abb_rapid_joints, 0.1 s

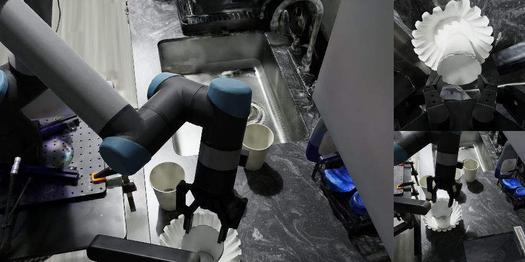R joints -227 -67 96 -128 -117 -109, 458 -453 157, -23 -41 -88, 86 -50 1, 58. Camera 369 -813 902, 13 63 -77, 98 -20 0
MoveAbsJ [-226.7,-67.1,95.8,-127.9,-117.1,-108.6], vmax, fine, tool0;
g_MoveTo 57.5;

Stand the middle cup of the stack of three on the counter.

MoveAbsJ [-228.0,-65.2,97.1,-131.5,-116.8,-110.1], vmax, fine, tool0;
g_MoveTo 57.7;
